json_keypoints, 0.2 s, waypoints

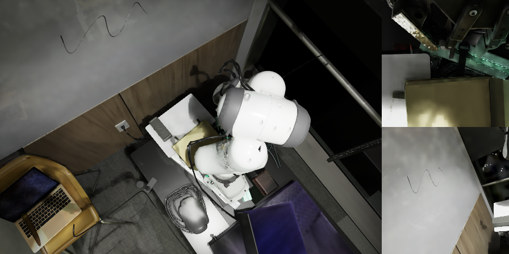R 160 -137 69, -2 39 -92, -100 -9 -1, 40. Camera -71 216 1308, 25 -17 -95, -56 -83 0
{"arm": {"points": [162.2, -183.4, 179.0, 189.2, -134.0, 68.9, 129.9, -139.2, 68.1]}}

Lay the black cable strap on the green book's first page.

{"arm": {"points": [161.2, -182.5, 176.0, 185.6, -132.4, 66.3, 131.6, -137.5, 65.4]}}
